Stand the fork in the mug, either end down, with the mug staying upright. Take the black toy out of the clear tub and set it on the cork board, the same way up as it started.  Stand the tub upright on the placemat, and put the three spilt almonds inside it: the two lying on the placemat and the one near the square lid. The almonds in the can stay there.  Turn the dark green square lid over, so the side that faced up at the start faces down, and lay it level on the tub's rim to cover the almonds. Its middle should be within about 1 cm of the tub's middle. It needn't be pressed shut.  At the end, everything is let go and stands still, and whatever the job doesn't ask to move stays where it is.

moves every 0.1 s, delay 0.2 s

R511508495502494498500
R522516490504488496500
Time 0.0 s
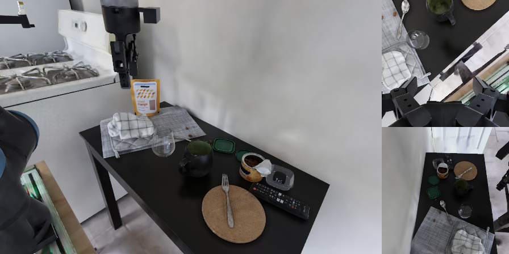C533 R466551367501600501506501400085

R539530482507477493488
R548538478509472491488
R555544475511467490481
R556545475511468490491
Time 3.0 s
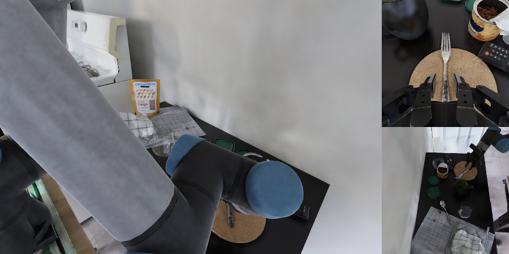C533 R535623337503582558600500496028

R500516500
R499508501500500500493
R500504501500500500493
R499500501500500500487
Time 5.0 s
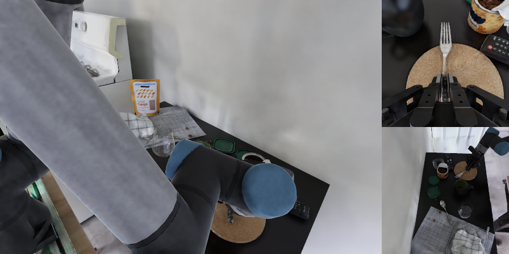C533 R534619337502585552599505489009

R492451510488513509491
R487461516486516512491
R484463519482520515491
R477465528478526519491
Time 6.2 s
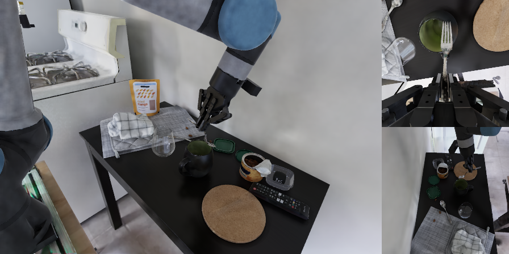C533 R509576367456589492537510408009

R489503514491510508491
R497509505496504503491
R499504503
hold
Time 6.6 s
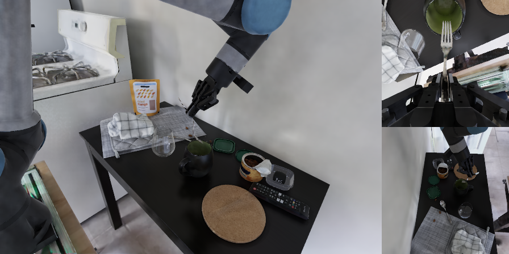C533 R503574373444582488521500402010

hold
hold
R501513502
R502525502
R504540503
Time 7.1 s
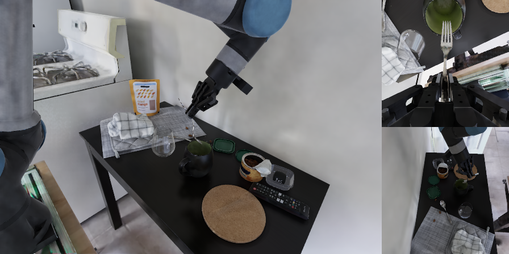C533 R504576373444582488521499402010

R505546503
R505547503
R505543502
R503532501
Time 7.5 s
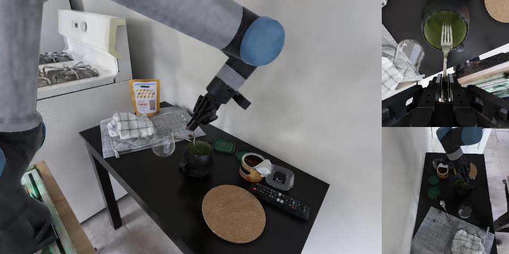C533 R506590374444582488521499402010

R502524500
R500516500
R500515500
R499509500
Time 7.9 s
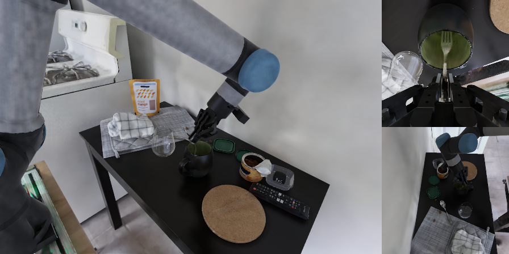C533 R507600375444582488521499402010

R499505499
R499501499500500501523
R499501499500500501523
R499501500500500500523
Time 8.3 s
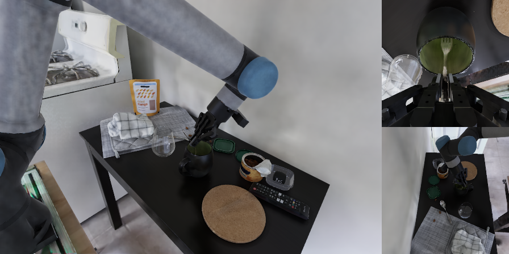C533 R507602375444582488521500402015

R499501500500500500511
hold
hold
hold
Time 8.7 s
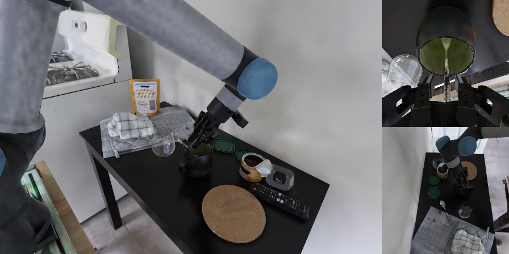C533 R507602375444582487521500402032

hold
R511489501500501498500
R521478503500503497500
R544479500499509491500
R558488496499514487500
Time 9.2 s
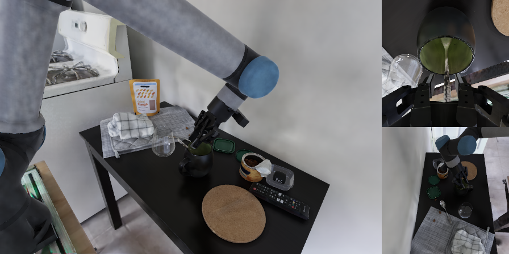C533 R512597375446583489519499402032

R571502491498517484507
R573508490498518484507
R574513489498518483509
R574512489498518483500
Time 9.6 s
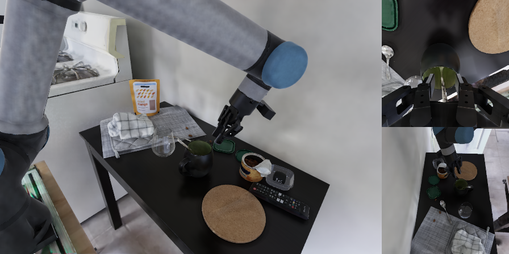C533 R533597373459591496500495400039

R574512489498517483506
R574512489498518484500
R571513489498517484506
R568513489498517485500
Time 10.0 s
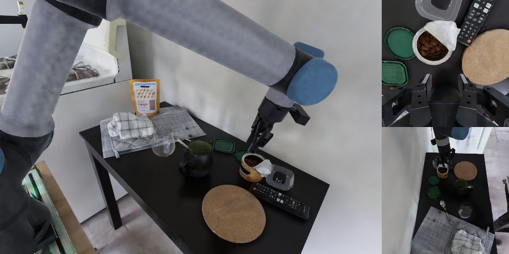C533 R560601369480598500477495403045

R551520492499513488500
R536527494499511490500
R517530497499506494500
R508528497499505496500
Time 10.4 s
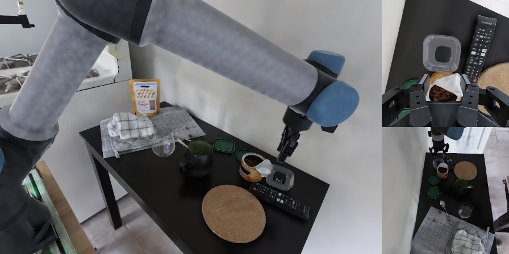C533 R580607366497600501460499408048

R500518498
R499509499
R499503499
R499503499
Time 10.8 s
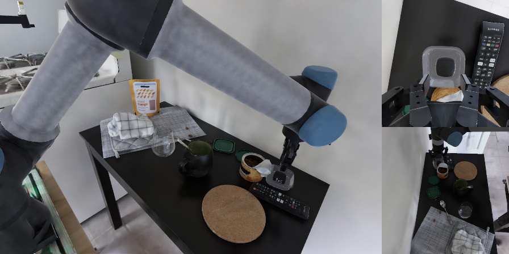C533 R582614366500600500456500410048

R499502499
R500502499
hold
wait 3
R502509500500502500500
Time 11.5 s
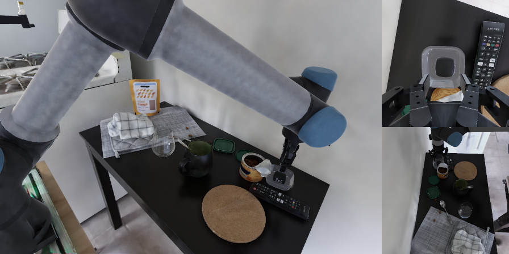C533 R582615366500600500456500410048

R504519500500504500500
R504524500500504500500
R503522500
R502516500
R501514500
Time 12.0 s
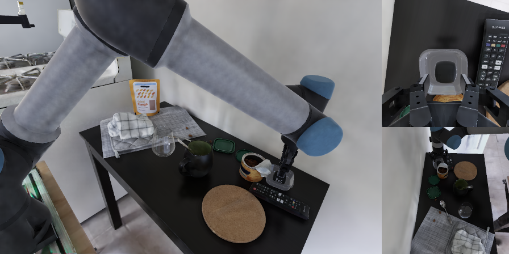C533 R583622366500600500452500412048

R500511500
R499512500
R499507500
R500504500
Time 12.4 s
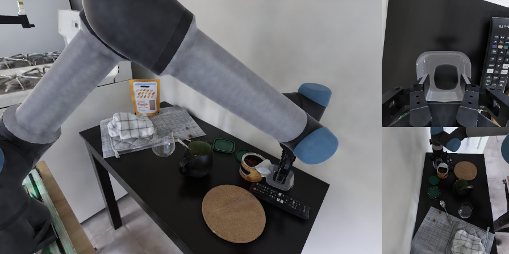C533 R583626366500600500452500412048

hold
R500500500
R500499500500501500460
R500499500500501500460
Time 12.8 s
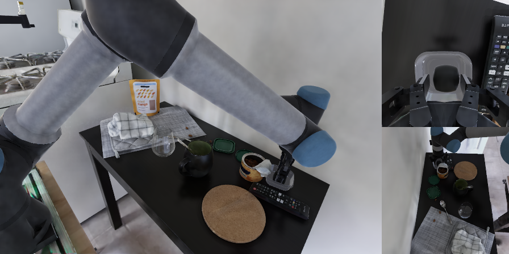C533 R583627366500600500452500412048

R500499500500500500460
R500499500500500500460
R500499500500500500460
R500499500500500500460
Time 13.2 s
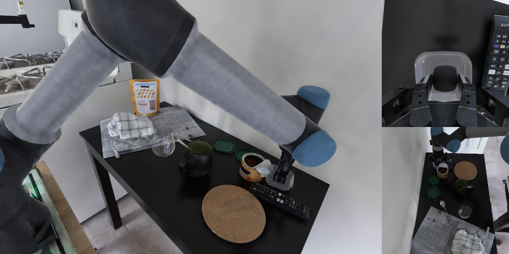C533 R583627366500600500452500412040

hold
hold
R500485500
R500470500
